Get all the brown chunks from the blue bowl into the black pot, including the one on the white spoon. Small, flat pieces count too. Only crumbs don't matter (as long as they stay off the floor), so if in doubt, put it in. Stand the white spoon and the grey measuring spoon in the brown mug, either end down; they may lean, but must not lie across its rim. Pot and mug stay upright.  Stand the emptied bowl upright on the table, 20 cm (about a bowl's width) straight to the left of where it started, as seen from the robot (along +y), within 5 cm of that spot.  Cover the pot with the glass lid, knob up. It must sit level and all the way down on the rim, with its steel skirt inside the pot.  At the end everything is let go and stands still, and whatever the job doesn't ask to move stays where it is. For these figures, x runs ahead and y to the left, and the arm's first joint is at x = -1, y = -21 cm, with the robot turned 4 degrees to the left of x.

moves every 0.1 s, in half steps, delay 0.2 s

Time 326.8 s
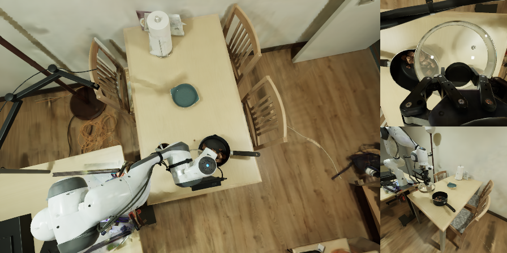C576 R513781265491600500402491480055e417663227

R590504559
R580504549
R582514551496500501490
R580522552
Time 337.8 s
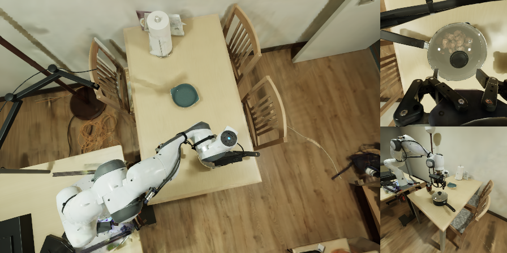C576 R542790291502600502402502480081e439686241

R482502489496498505500
R483500488496498505500
R486500491
R490496493
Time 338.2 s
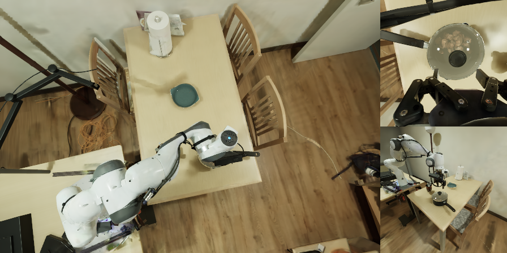C576 R542790291501600501402501480081e438685240

R494496495
R496494495
R496494495
R498496497
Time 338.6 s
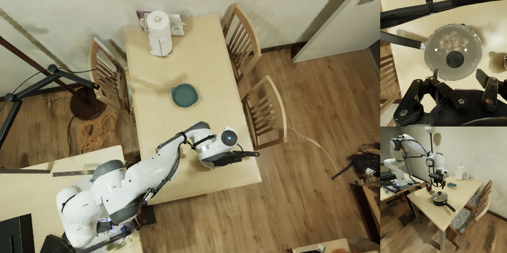C576 R540790290499600500402499480081e438685240

R498498497
hold
hold
hold
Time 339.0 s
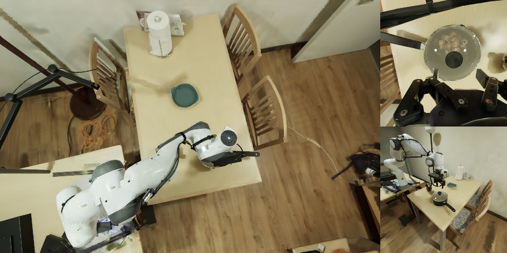C576 R540789290499600500402499479081e438684240

hold
hold
hold
hold
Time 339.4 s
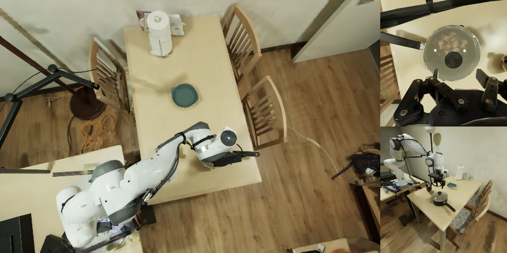C576 R540789290499600500402499479081e438684240

hold
hold
hold
hold
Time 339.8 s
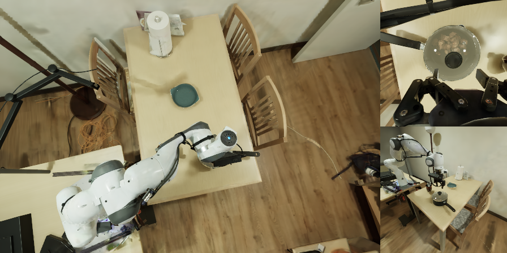C576 R540789290499600500402499479081e438684240

hold
hold
hold
hold
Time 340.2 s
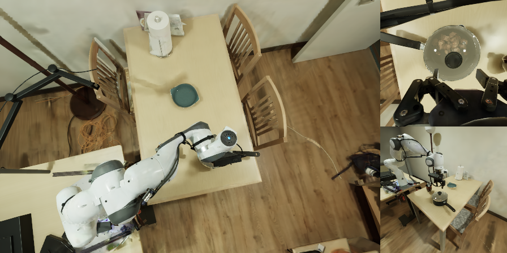C576 R540789290499600500402499479081e438684240

done
